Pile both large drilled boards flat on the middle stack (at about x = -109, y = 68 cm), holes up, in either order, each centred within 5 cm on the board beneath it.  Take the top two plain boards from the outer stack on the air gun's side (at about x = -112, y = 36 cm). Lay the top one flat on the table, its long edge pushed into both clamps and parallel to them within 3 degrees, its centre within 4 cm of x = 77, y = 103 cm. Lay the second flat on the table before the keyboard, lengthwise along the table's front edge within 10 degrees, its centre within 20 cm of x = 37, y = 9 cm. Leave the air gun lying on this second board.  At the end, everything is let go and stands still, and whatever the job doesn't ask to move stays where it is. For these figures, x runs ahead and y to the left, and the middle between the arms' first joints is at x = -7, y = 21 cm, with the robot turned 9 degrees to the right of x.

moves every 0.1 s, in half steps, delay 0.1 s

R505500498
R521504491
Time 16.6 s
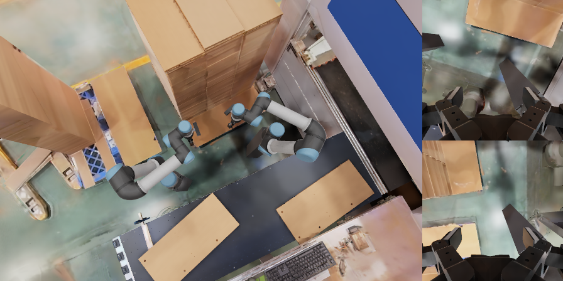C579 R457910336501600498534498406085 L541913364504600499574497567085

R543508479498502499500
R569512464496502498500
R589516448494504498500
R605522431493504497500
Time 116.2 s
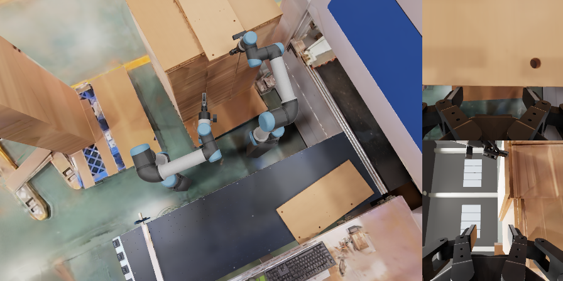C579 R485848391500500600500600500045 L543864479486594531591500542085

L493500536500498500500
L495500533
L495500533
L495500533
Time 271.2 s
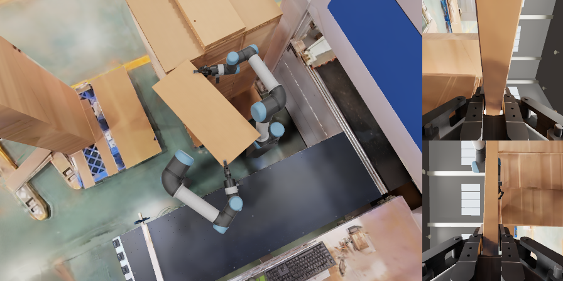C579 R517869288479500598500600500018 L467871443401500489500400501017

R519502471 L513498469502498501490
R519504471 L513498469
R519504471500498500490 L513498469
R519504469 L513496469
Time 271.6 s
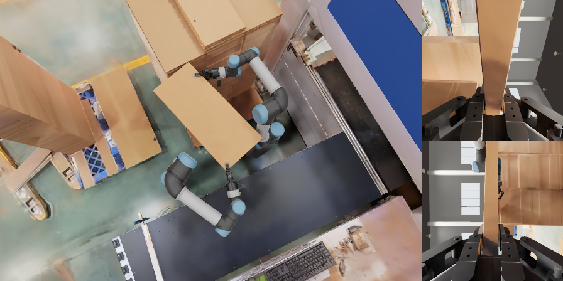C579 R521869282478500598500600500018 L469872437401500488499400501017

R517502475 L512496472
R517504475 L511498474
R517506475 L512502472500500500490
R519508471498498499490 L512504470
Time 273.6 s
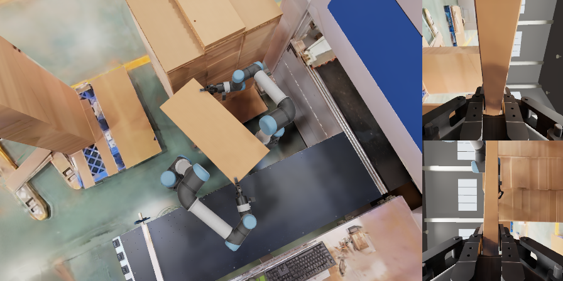C579 R534877260475503597501600497018 L478883413401501485498400503017

R515520480498498499490 L507520477
R515520480 L508518475
R515518480 L508518475
R515518480 L507520477500498500490
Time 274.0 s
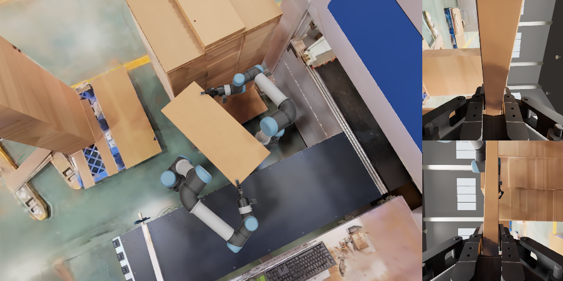C579 R537880257474504597502600496018 L479888410401501484498400504017

R513516484498498499490 L507516479
R512518486 L506518481
R511520485 L506520481
R511522485 L506524481500500500490
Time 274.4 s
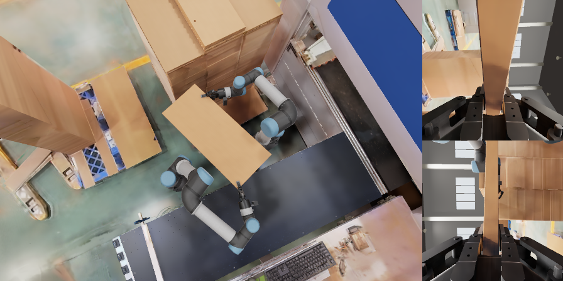C579 R539883254473505596502600496018 L480892406401501483498400505017

R512522486498498499490 L504524480
R512520486 L504524480498498499490
R512522486 L504524480
R512522486 L506524481
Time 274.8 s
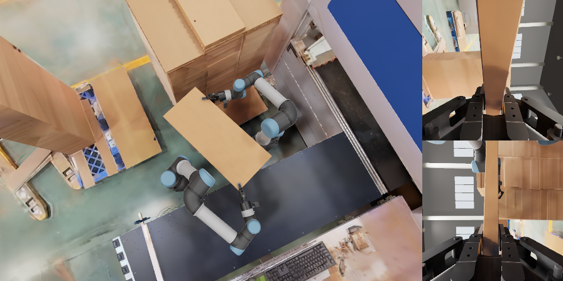C579 R541887252473505596502600495018 L481897403401501483497400506017

R512520488498498499490 L505522483
R512518488 L505522483
R509520489 L504524484500498500490
R509522489498498499490 L504526484
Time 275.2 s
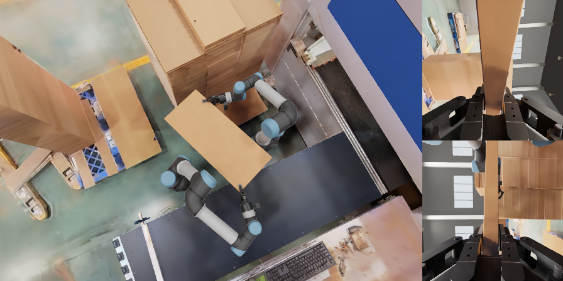C579 R542889250472506596503600494018 L481901401402502483497400506017

R509522489 L504526484
R511522489 L504528484498498499490
R511524489498498499490 L502528484
R511524489 L502530484
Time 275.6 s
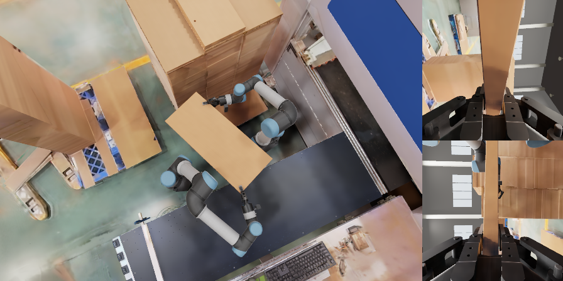C579 R544894247471507596503600494018 L482907398402502481497400507017

R508520490 L504526484
R509520493 L504526486
R509520493498500499490 L504526486498498499490
R510522491 L502530486
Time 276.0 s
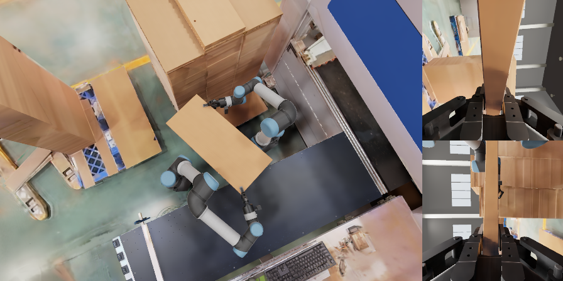C579 R545897246471508595504600493018 L483911396402502481497400508017

R510522491497498501490 L504532486
R510524491 L504532484
R510524491498498499490 L504532486498498499490
R509524493 L504530486
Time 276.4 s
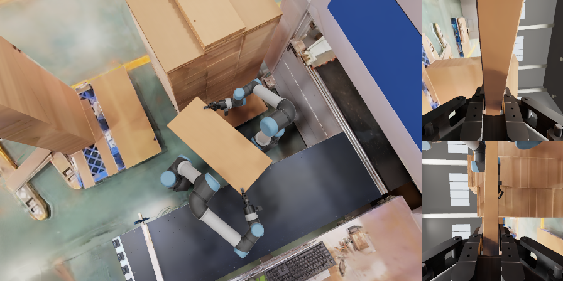C579 R547901244470509595504600492018 L483917393402502480496400509017

R508520492 L503526488
R508520492498498499490 L503526488
R509520493 L502528486498498499490
R509522493 L504532486
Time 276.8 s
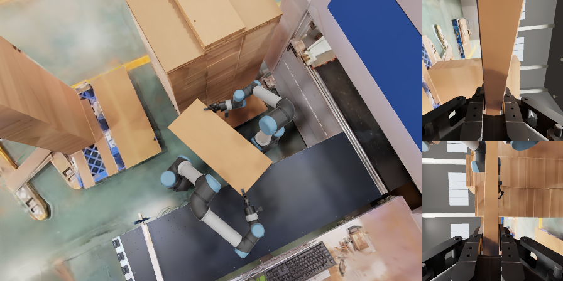C579 R548904242470510595504599491018 L484922391402503479495401509017

R509522495498498499490 L503532488
R509524495 L503532488497500501490
R509524493 L503532488
R509524493497500501490 L504532486498498499490
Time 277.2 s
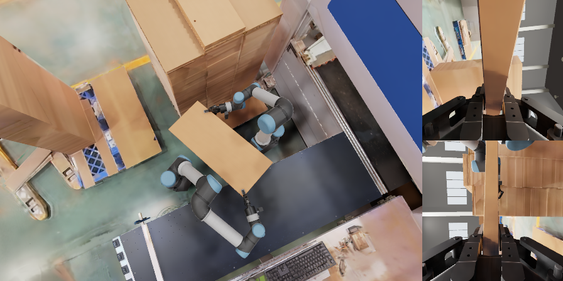C579 R549908241469511594505599490018 L484927390402503479495401510017

R509520495 L503526488
R509520495496498498490 L503526488
R509522495 L505528489498500499490
R509524495 L505532489
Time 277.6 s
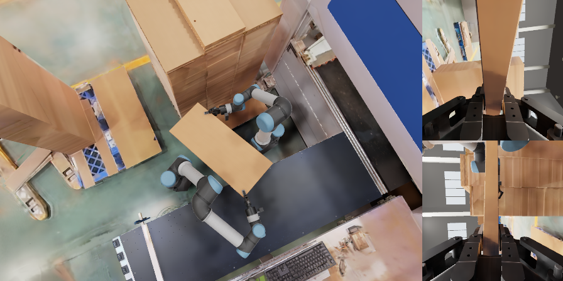C579 R551912240468513594505599488018 L484933388402503478495401511017

R509524495 L505532489
R509522495 L503532488498498499490
R510522496498498499490 L503532488
R510522496 L503532488
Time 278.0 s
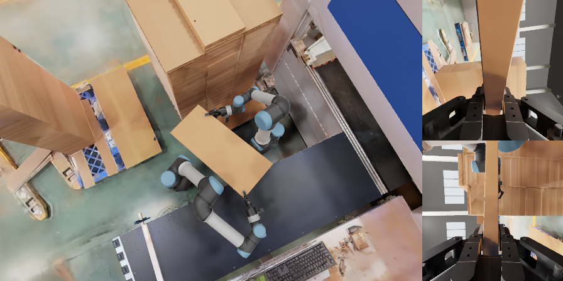C579 R552916239468513594506599488018 L485938386403503478494401513017

R509520495 L505528489
R508520497498500499490 L504528491497498501490
R508522497 L504528491
R510524498496498498490 L505532489
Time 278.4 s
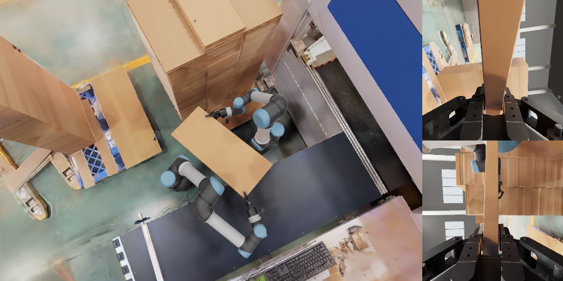C579 R554919238468514594506599487018 L486944385403503477494401514017

R510524496 L506532490498500499490
R510522496 L506532490
R510524496 L505532489
R510524498497500501490 L505532489498498499490
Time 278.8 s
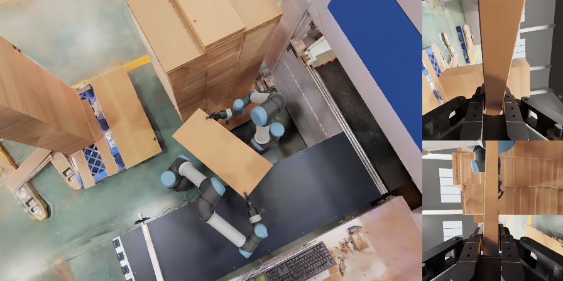C579 R555923237467516593507599486018 L486949383403503477494401515017

R508520497 L504528491
R508518497498498499490 L506528492
R510520498 L506528490
R512524498498498499490 L506532490498500499490
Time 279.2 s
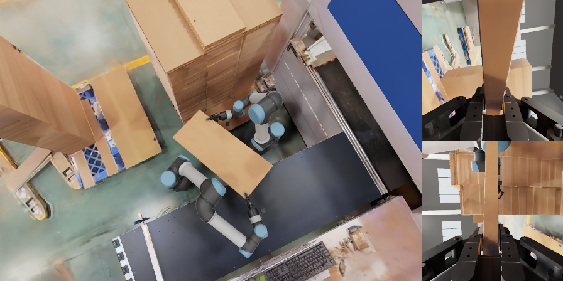C579 R556926236467517593507599485018 L487954382403503476493401516017

R510524498 L506532490
R510522498496500498490 L506532490496498498490
R510522498 L506532490
R512522498 L506532490
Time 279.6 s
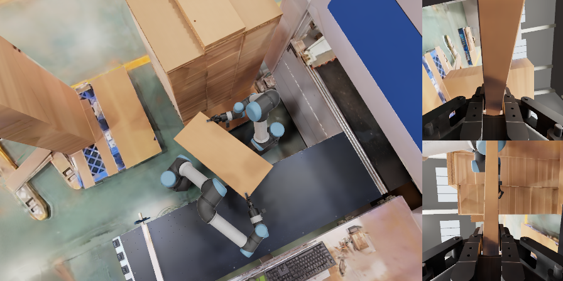C579 R558930236466518592507598484018 L488960380403503476493402517017

R510520498498498499490 L506528492
R512518498 L506526490
R512520498 L508528490498500499490
R512522498 L508530490
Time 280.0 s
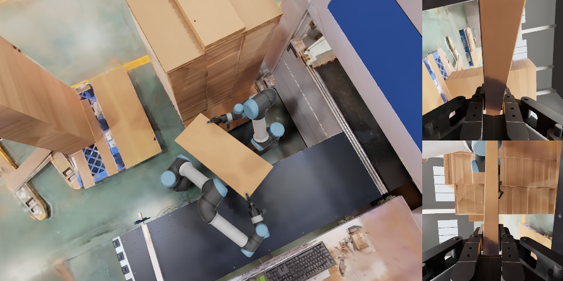C579 R559933235466519592508598482018 L489966379403503475492402518017

R512522498497500501490 L508532490496498498490
R512520498 L508530490
R513522499496498498490 L508532490
R513522499 L508532490
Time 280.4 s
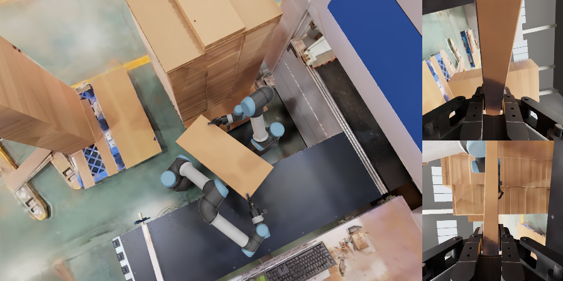C579 R561936234466520592508598481018 L490971377403503474491402519017

R511518500 L508528492498500499490
R512518498 L510526491
R512518498498500499490 L510526491496500498490
R513522499 L510530491
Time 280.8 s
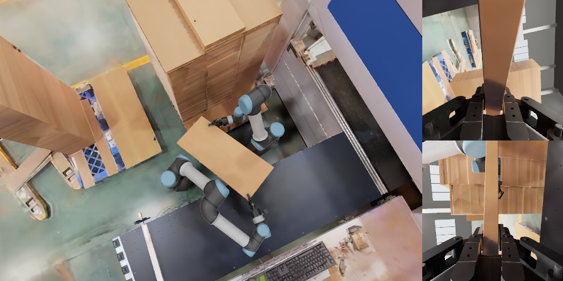C579 R563940233465522591509598480018 L491976376404504474491402520017

R513520499496498498490 L510530491
R513522499 L512532492498500499490
R513520499 L513532490
R513522499497500501490 L512532492496498498490
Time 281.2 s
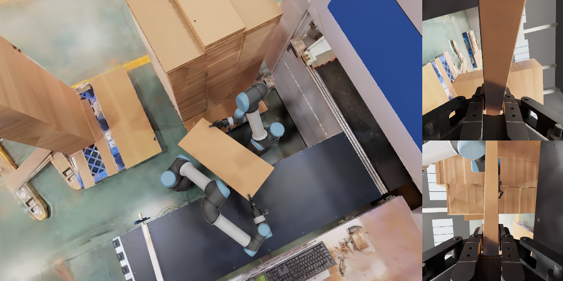C579 R565943232465523591510597479018 L493982374404504474490403521017

R513518501 L509526493
R513518501 L509526493
R513518501498500499490 L512526492
R513520499 L513530490498500499490
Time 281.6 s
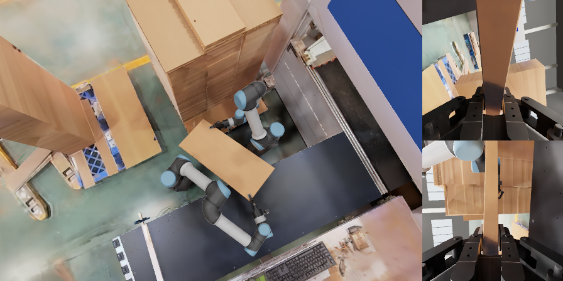C579 R566946232465524590510597478018 L494987373404504473490403522017

R515520500496500498490 L515530491
R515520500 L513530490496500498490
R515520500 L515530491
R513520499498498499490 L512530492
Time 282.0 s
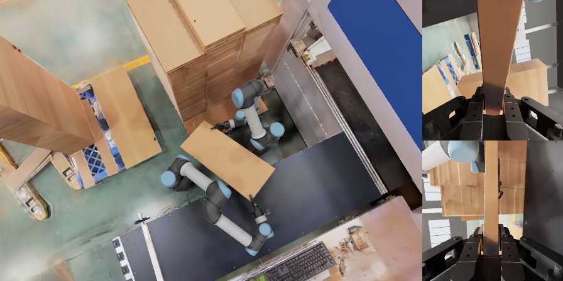C579 R568950231465526590510597476018 L496993371404504473489403524017

R513516501 L512526492
R513516501 L512524492498500499490
R514516502498500499490 L514526493
R515520500 L514528493496498498490
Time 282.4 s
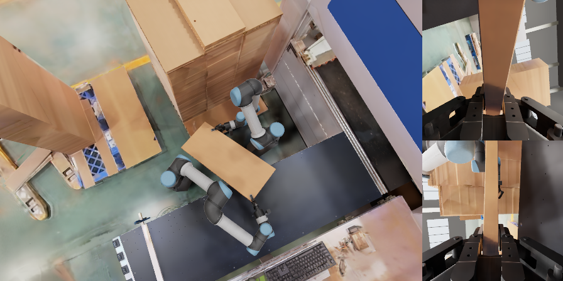C579 R570953231464527589511596475018 L498997370404504473489404525017

R515518500496500498490 L515530491
R515520500 L515528491
R515518500 L515530491498500499490
R514520502498498499490 L514528493
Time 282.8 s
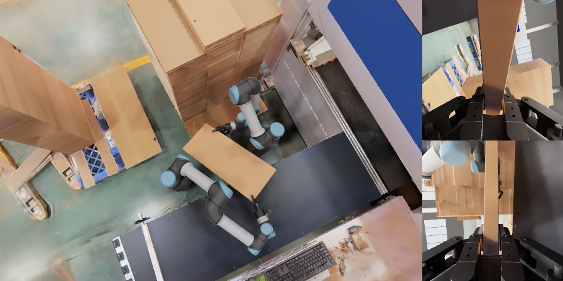C579 R573956230465529589512596474018 L500999369404504472488404526017

R514516502 L512526492
R513514501 L511522494498500499490
R513514501 L511520494
R510514502498500499490 L512518496
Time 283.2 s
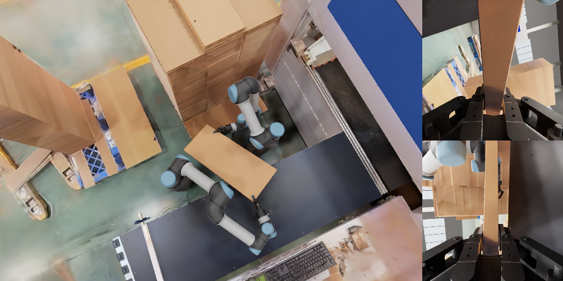C579 R575958230464530588512595473018 L502999368404504471487405527017

R510512502 L510518496
R509510504 L510516498498500499490
R509508504 L509514495
R507508503 L508512497
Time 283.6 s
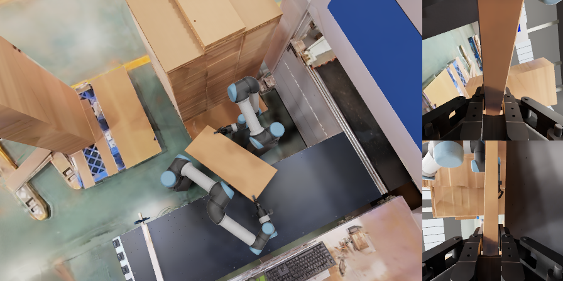C579 R576960230464531588513595472018 L503999367404505471487405528017

R507508503498500499490 L506510496
R507508503 L508510497
R507506503 L508508497
R506504502 L506508496
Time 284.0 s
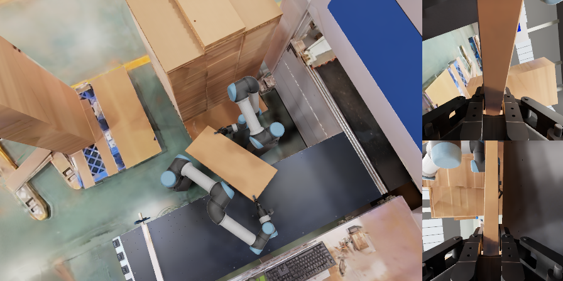C579 R577962229464531588513595471018 L504999367404505471487405528017

R505504504 L505506498
R505506504 L505506498
R506506502 L505506498498500499490
R506504502 L503506497
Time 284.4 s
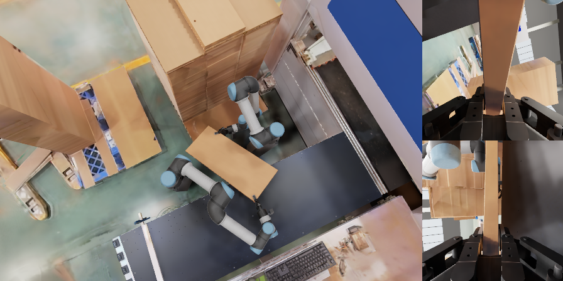C579 R578962229464531588513595471018 L505999366404505471487405529017

R506504502 L503504497
R505504504 L505504498
R503504503 L505504498
R503504503 L505504498
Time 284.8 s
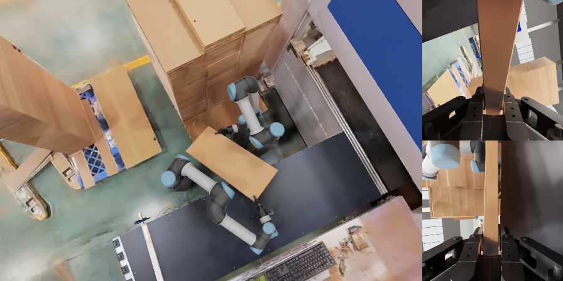C579 R578963229464531588513595471018 L505999366404505471487405529017

R506504502 L503504497
R506504502498500499490 L503504497
R505504504 L505504498
R503504503 L505504498
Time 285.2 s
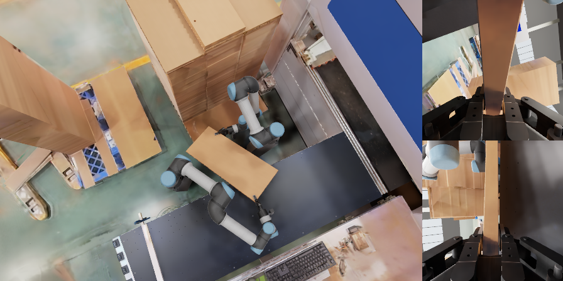C579 R579964229464532588513595471018 L506999366404505471487405529017

R504500502 L505504498
R504500502 L503504497
R503502503
R503502503
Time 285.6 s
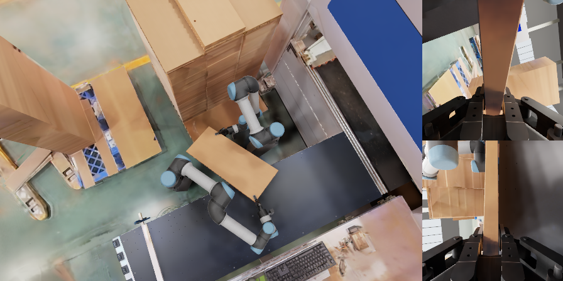C579 R579964229464532588513595471018 L506999366404505471487405529017

hold
hold
hold
hold
